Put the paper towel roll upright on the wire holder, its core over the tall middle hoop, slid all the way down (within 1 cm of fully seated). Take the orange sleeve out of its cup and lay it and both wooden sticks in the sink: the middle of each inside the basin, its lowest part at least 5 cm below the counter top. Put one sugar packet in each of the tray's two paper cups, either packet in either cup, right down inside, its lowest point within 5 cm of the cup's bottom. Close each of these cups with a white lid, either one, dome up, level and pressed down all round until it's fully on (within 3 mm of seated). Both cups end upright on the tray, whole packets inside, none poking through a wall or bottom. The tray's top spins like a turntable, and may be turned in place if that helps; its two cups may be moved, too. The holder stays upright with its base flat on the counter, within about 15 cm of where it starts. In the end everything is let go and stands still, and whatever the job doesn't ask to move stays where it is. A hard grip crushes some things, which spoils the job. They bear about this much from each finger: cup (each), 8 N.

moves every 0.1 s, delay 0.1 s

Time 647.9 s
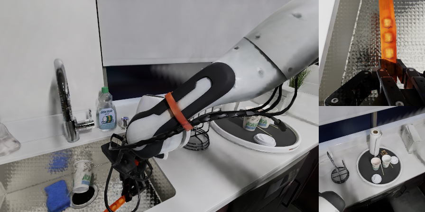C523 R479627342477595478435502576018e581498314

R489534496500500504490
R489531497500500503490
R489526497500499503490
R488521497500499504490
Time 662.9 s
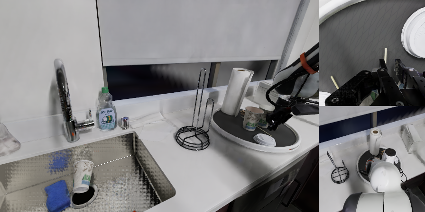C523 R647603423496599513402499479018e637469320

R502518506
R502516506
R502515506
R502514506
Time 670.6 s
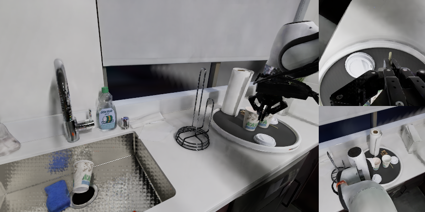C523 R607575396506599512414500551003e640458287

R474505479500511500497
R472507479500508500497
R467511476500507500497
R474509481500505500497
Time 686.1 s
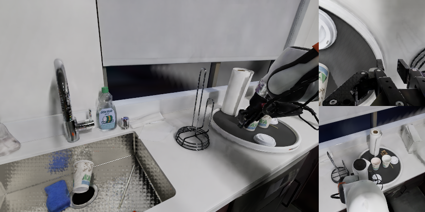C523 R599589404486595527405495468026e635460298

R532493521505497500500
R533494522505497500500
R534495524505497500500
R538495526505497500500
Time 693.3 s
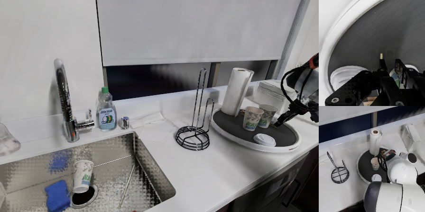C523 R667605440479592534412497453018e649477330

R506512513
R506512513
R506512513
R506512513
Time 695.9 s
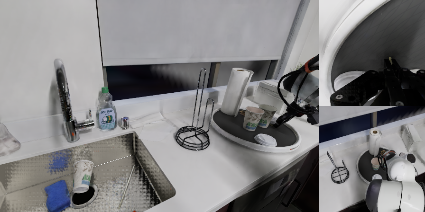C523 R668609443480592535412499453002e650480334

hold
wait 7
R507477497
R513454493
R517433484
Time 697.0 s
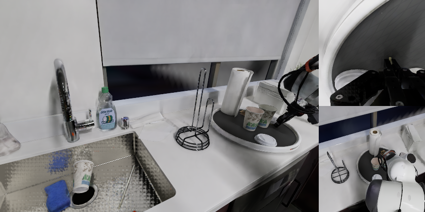C523 R670605444481591536411500453002e650478331

R517422472
R513419463497500501497
R509421458496500501497
R503448465496501501497
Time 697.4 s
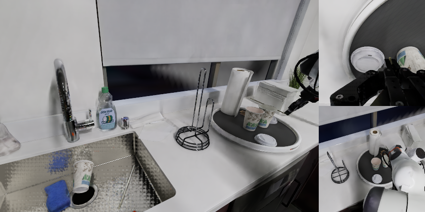C523 R676581439480590538412501452002e650469319

R500473475496501500497
R498496484495502500497
R499508491494502499497
R500510495495502499497
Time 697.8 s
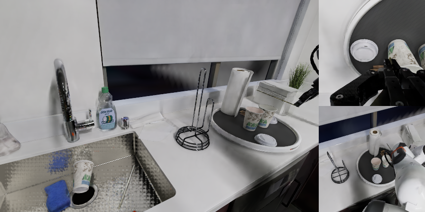C523 R675572434479590538412500452002e649464310

R501507497495502499497
R502504500497501499497
R502503501
R502502502
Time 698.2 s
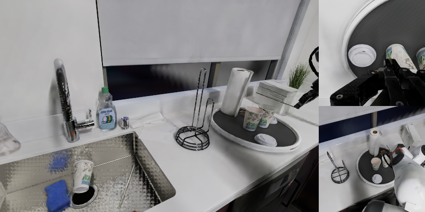C523 R675574432480591536412499453002e649464310

R502501503
R502500503
R501499504
R501499503
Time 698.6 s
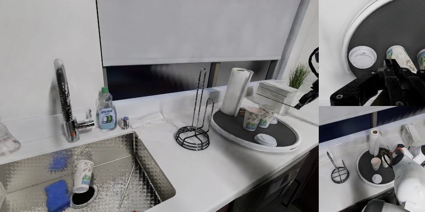C523 R676574432480592535412499453002e649464310

R500499502
hold
hold
hold
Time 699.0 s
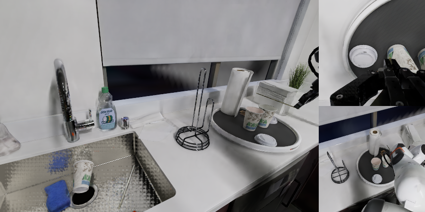C523 R676574433480592535412499453002e649465311

hold
R487496492500493501497
R475492484500485501497
R476491485500485500497
R469489482501482500497
R463489477502479500497
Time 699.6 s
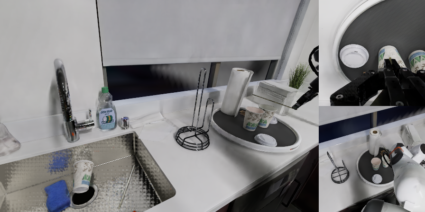C523 R670574430476592530418497443002e648464310

R466491477502481500497
R462492473502479500497
R459493470502478500497
R464494472502480500497
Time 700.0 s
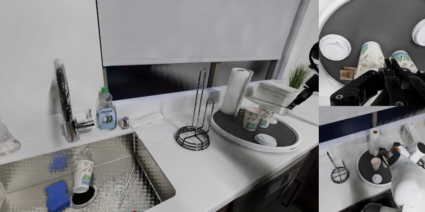C523 R660574426470592525431497428002e647463307

R462493471503479500497
R460493470503477500497
R466493472503481500497
R463493471502480500497
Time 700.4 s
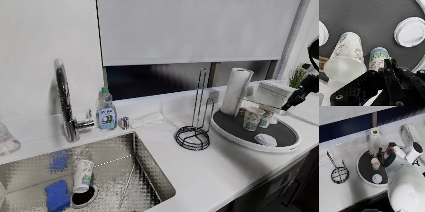C523 R649573421465592519446496416002e646462305

R461494470502478499497
R466494472503480499497
R463494472503479500497
R461494470503477500497
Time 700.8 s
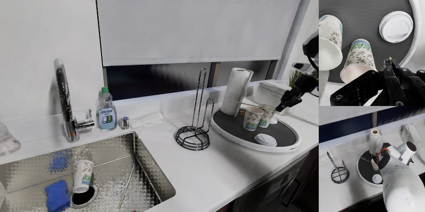C523 R638573416462592512463496407002e644461302

R468494472503480500497
R465495472503479500497
R463496470503478500497
R468496473502481500497
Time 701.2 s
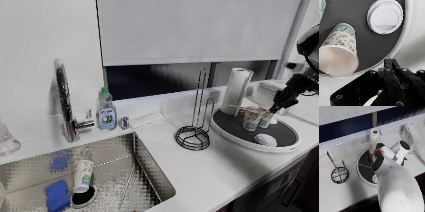C523 R628573410460592504483496402002e643461301

R466497472502480500497
R463498471503478501497
R468498473503480501497
R466499472503485501497
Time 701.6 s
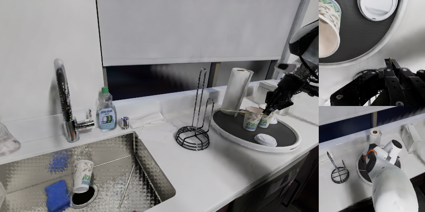C523 R619574406460592497499496400002e642460300

R464500471503489500497
R460500469503491500497
R467499473503493500497
R467500474504495500497
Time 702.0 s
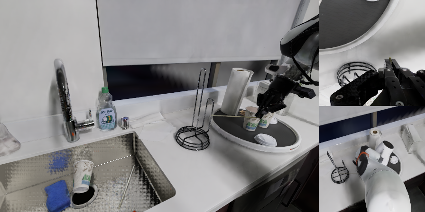C523 R606575399460591490512495401002e640460299

R466502474504496500497
R461503473504496501497
R466502476504498501497
R464502476504498502497
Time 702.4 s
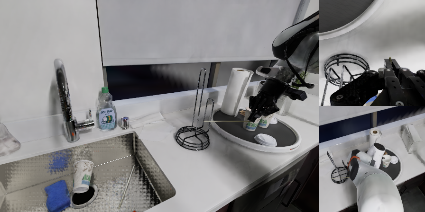C523 R597577394462592489518495402002e638460297

R463503476504498502497
R459504475503498502497
R466502478503499502497
R465503478503499502497
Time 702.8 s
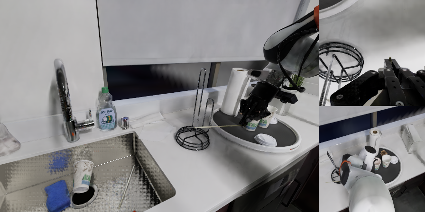C523 R584580387463592487523495403002e636460296

R464504478503498502497
R460506477503498502497
R466505480503499502497
R464507481503499502497
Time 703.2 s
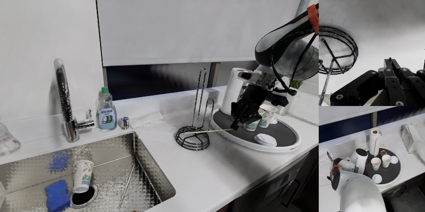C523 R575581383463592486526496404002e634460296

R463509482502500502497
R459511482
R465511485
R463513486
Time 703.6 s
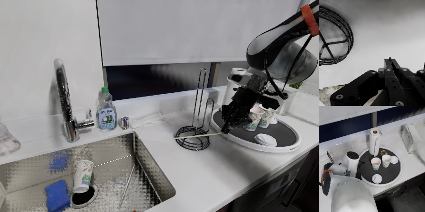C523 R563583377464592486529496404002e632460296

R461513486502503501497
R457513486501503500497
R462511488501503501497
R461511489501503501497
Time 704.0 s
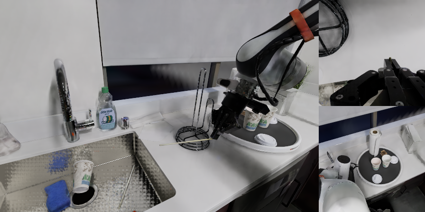C523 R552586372465592486528496404002e628461298

R460511491501503500497
R456512491501503500497
R462511493
R461512493
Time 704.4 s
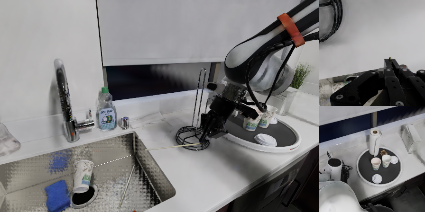C523 R542588368465593486526495404002e625462300

R460513493502502499497
R457513492502503499497
R462511493
R461511492
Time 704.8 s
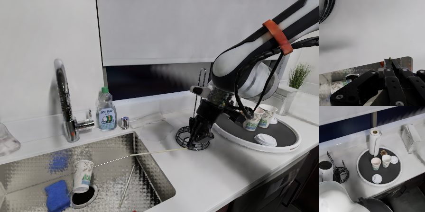C523 R529592364466593487524495403002e620465304

R460511492501502500497
R456512491
R461510492
R459511492502502500497
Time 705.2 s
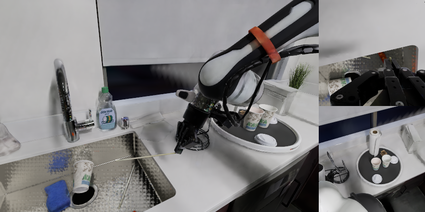C523 R518594361467594487523494403002e614468307

R458512492
R454512491501502500497
R461510493
R460511494501502500497
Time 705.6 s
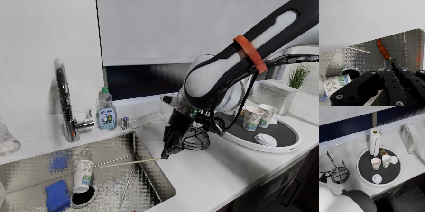C523 R508597357469594487522494403002e609472310

R459511494
R455512492502503500497
R461510493
R459511492
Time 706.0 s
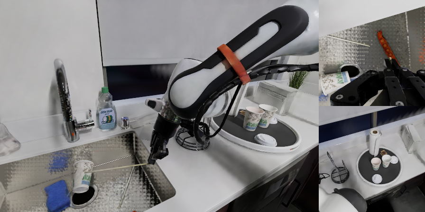C523 R495600353470595488519493402002e601477312

R458512493501502501497
R454513492501502500497
R461511494
R462518493
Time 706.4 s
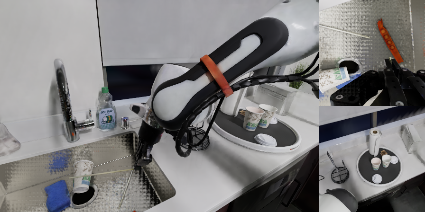C523 R484604350470595489518494402002e594483312

R464524493500501500497
R463529493500502499497
R469525495
R474531497
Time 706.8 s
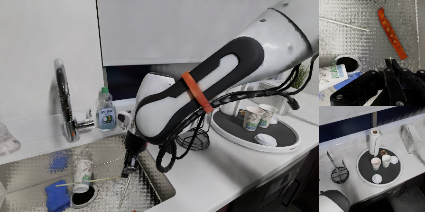C523 R475611347471595489516494401002e587491313

R479535499
R482541500
R484534501
R485536502
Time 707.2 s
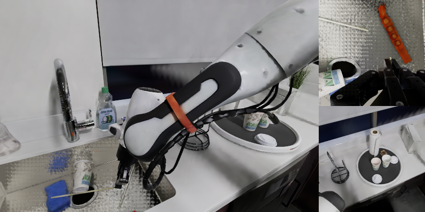C523 R471623346473596488516492402002e581500314

R486538502
R487540502
R488534502501500503497
R488531502501500503497
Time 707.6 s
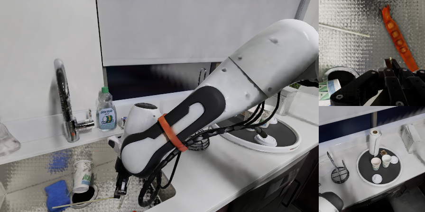C523 R470635346474596488516492402002e577508316

R488526502501500503497
R488522502501500503497
R489518502502499503497
R490515502502499503497
